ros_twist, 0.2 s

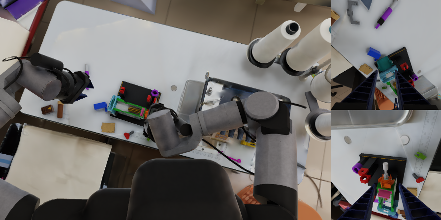R 314 59 113, 32 15 -94, -92 30 -27, 49. L 397 275 167, 17 -21 -96, 71 -65 26, 37. Camera 145 -1 1159, 18 0 -98, 0 -100 0

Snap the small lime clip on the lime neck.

right_twist: {linear: {x: 0.001, y: 0.003, z: 0.003}, angular: {x: 0.00, y: 0.00, z: 0.00}}
right_gripper: {position: 0.050}
left_twist: {linear: {x: 0.000, y: 0.000, z: 0.000}, angular: {x: 0.00, y: 0.00, z: 0.00}}
left_gripper: {position: 0.038}
